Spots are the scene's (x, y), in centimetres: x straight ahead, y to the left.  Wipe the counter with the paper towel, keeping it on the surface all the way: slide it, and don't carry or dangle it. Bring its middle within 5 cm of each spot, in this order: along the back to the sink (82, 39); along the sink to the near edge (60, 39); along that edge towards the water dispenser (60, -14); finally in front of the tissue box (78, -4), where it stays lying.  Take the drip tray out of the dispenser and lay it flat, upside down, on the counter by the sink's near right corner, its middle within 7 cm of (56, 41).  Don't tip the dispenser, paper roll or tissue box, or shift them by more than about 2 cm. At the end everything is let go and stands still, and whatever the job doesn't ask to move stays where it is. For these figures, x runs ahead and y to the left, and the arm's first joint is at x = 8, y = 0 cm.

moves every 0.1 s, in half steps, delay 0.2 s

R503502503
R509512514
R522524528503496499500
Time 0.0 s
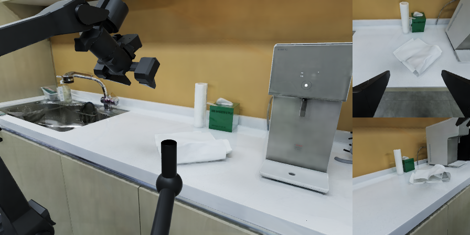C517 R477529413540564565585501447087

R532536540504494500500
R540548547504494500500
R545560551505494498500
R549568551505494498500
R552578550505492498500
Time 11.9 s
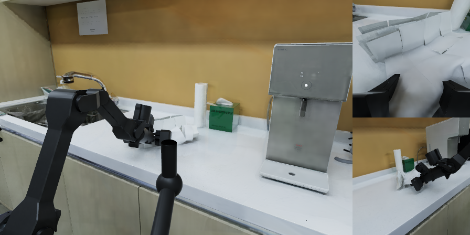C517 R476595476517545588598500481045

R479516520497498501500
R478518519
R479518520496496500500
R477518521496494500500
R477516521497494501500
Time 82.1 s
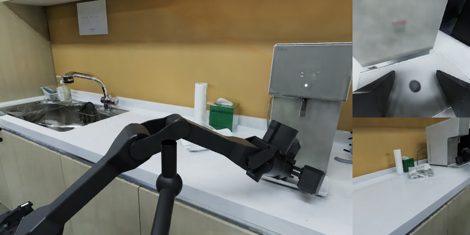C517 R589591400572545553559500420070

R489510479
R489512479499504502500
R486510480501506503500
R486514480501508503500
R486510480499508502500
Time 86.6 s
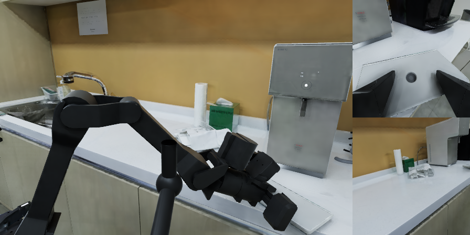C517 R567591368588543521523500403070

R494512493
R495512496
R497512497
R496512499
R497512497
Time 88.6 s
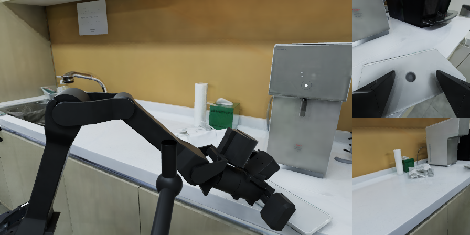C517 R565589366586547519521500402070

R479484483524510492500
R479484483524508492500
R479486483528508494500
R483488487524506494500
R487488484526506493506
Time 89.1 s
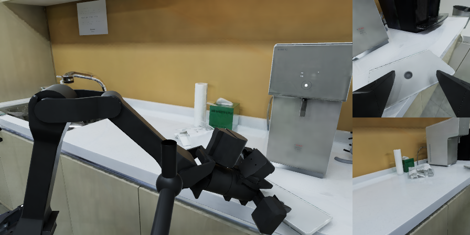C517 R561585363590540519514515402070

R484490481531506493506
R488492487523504496500
R491492486525504497500
R490492481531504497500
R491496479539504498506
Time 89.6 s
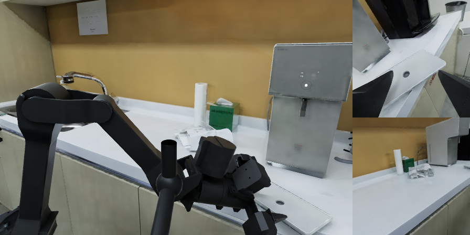C517 R558584359592532522509536407076

R492498482539504498506
R494506487539504498506
R496506488539504500500
R498510489539504500500
R500512489538504502500
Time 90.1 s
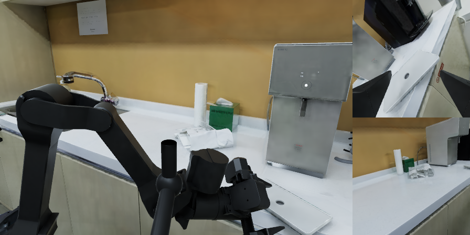C517 R556584355594523526505564423082

R501512492538504502500
R501512492538504502500
R500506496523502500500
R501504496522502500500
R501508496523502500500
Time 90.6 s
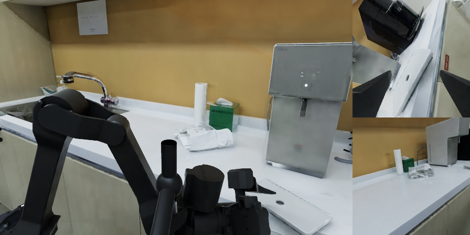C517 R556588352595516527501585447082

R501508496523502500500
R501506496522502500505
R501506498522500500505
R501508498521500502500
R503506499516500502500
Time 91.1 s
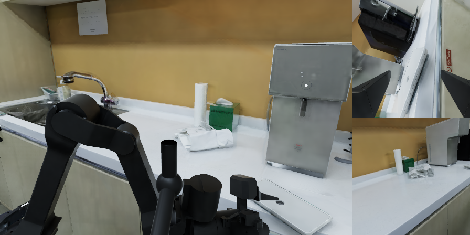C517 R556590351595512527499593463085

R503504499515502501500
R501504496515502499500
R503502499517500500500
R503504499517500500500
R503504497515500499500
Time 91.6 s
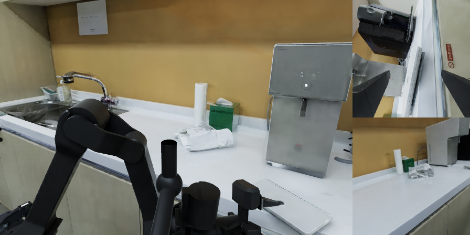C517 R556592351596509528497597478086

R503504497515500499500
R503502499515500499500
R503502499515500501500
R503504499515500501500
R503504497515500499500
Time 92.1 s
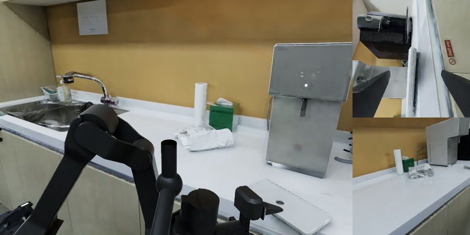C517 R557594350596506528496600491086

R503502499511500500500
hold
R500496500
R501494498
R500494500
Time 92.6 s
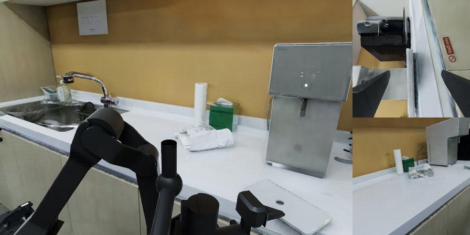C517 R557596350596505528495600500086

R500496500
hold
hold
hold
R513498505500500500494
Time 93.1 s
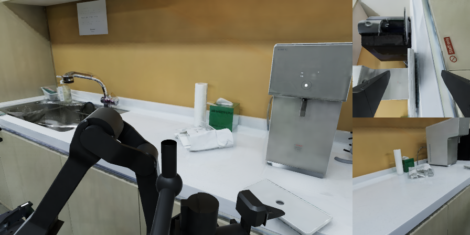C517 R557595350596505528495600500086

R523498507500500500494
R529498509
R527500508
R518496505
R518498503500502500490
R525500507500500500490
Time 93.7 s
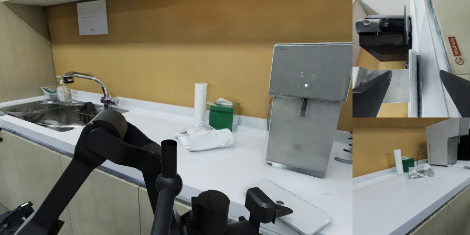C517 R562594352596505528495600500080

R529500507
R527502508
R521500506500500500493
R518500505
R513500501500502500494
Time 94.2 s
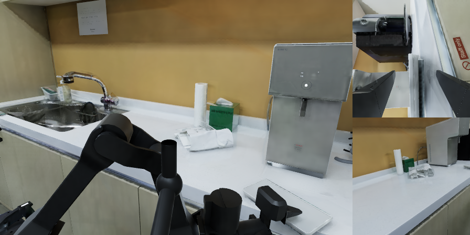C517 R568595353596505528495600499068

R508500501
R504504501500500500460
R503502499500500500460
R500502500500500500460
R500498500500500500477
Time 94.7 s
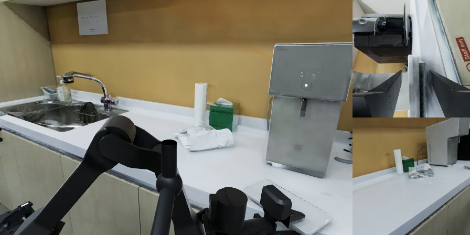C517 R571595354596505528495600499035

R501502498500500500480
R500502500500500500480
R501502498500500500480
R500494500
R500484500
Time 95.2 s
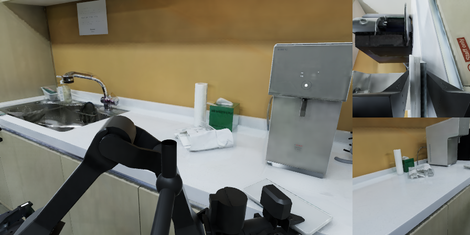C517 R571594354596504528496600499021

R500476500
R498468499
R498464499
R498464499
R498466499
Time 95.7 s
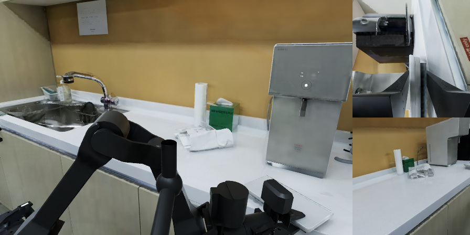C517 R571591354596505528495600499021

R500472500
R500486500
R500494500
R500494500
R500494500
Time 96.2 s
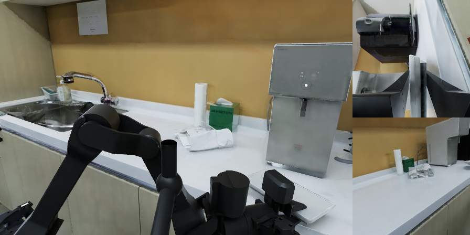C517 R570586354596506528495600499021

R500494500
R500494500
R501496498
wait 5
R499496504
R493484519494498498490
R483468538485494494490
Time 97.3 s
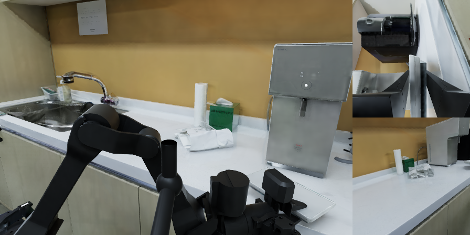C517 R570585354596505528495600499021

R473454558478490491490
R461438575473486487490
R447430587468484483490
R434420594465484480490
R418416597461482479490
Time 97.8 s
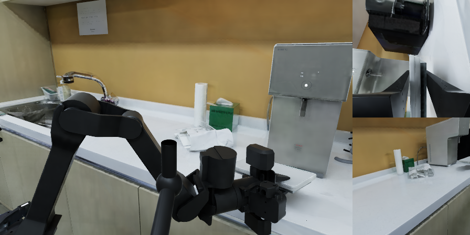C517 R564574367593503536504598483021

R402414597459480473490
R389416594456480470490
R376420587456480468490
R366424575458480465490
R360430562459480463490
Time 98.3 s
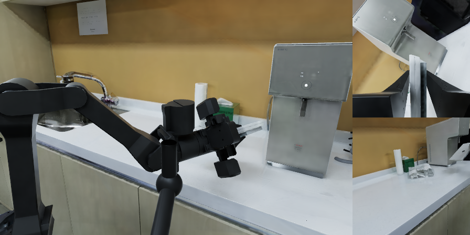C517 R541552392585498553532582453021

R359440549459480461490
R361446532464482460490
R368460520466484461490
R374466509470484461490
R386476501474484462490
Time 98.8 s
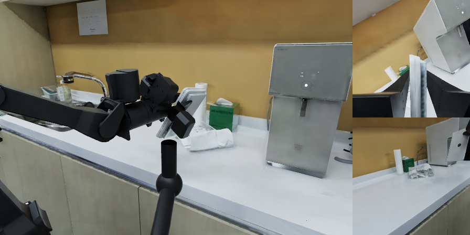C517 R506535406571492570565547440021

R399482495477486465490
R412490490480490469490
R428494487483492472490
R445496487487494478490
R461498491491494484490
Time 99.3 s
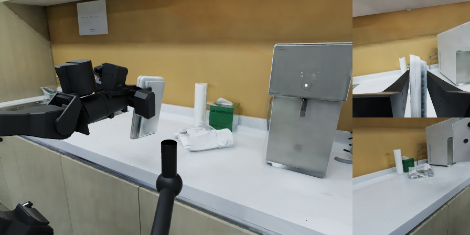C517 R480529406558487581582511443021

R476500495495496492490
R493504497
hold
hold
hold
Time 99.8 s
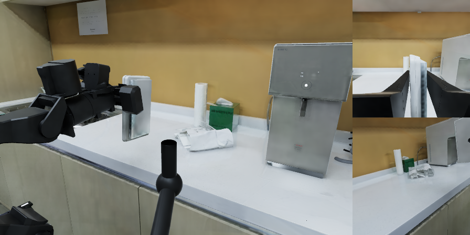C517 R473528404553487583584500446021

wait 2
R499500504
R496502516496498494490
R494506532490496488490
R488506547488492480490
R481512561483490476490
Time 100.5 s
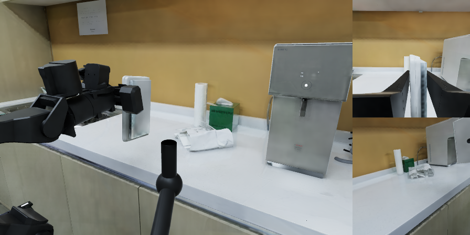C517 R472529406552487584585497447021

R475514576481486471490
R466522588479484466490
R457528595478484462490
R444536601478482457490
R432544605479480453490
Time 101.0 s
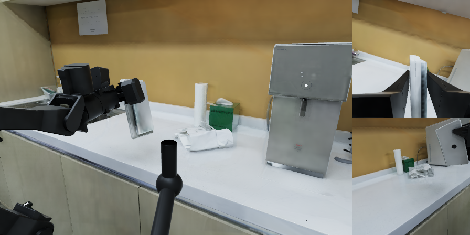C517 R466534424539490592586468460021

R419554604481478450490
R406564601481478448490
R398568593485476445490
R388576585487476446490
R381580574491476445490
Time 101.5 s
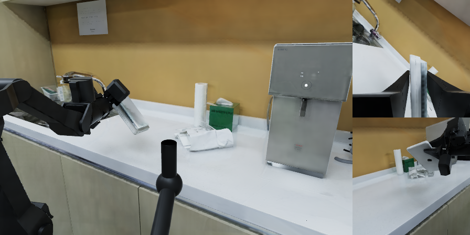C517 R446547449516496599569429486021

R378584560495476447490
R381586547496476449490
R384582535499478452490
R389580522499478457490
R401572513502482462490
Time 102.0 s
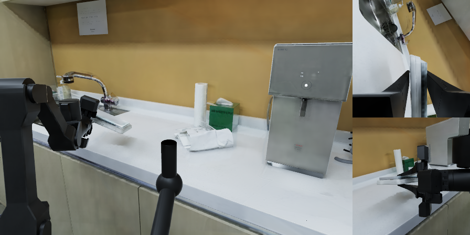C517 R416569464491501600531405504021

R416562506502484467490
R433552502504486472490
R451540498503490480490
R471522497502494490490
R489508500
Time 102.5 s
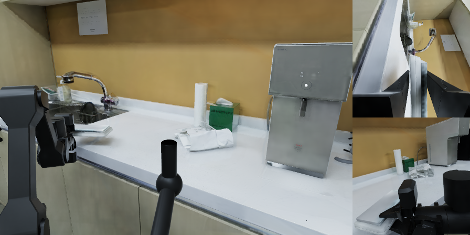C517 R395585466477504597501400505021

hold
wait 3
R502508501
R500516500
R498516499
R500514500
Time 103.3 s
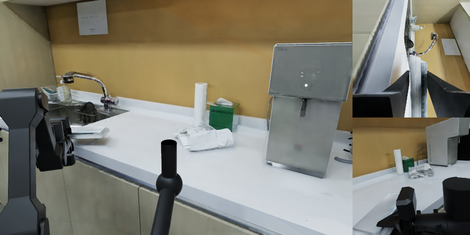C517 R393587466475505597498400504021

R501514498
R501514498
R498512499
R500510500
R500510500
